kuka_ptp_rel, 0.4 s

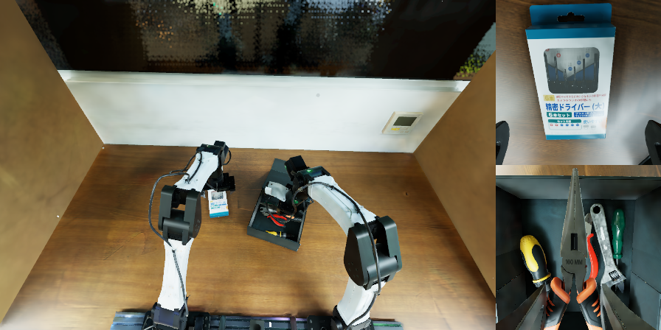R joints 20 107 86 -59 -13 -50, 357 -80 125, 9 28 -96, 95 -32 0, 41. L joints -11 132 116 -73 0 -21, 443 168 77, -1 -1 -100, 18 -98 1, 102. Camera -60 45 901, 62 0 -78, 3 -100 2

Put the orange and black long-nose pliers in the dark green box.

R: PTP_REL {A1 -0.02, A2 0.21, A3 -1.23, A4 1.23, A5 0.19, A6 0.05}
R: GRIP(0.0)
L: PTP_REL {A1 -0.03, A2 0.85, A3 0.09, A4 0.74, A5 -0.01, A6 -0.04}
L: GRIP(102.5)
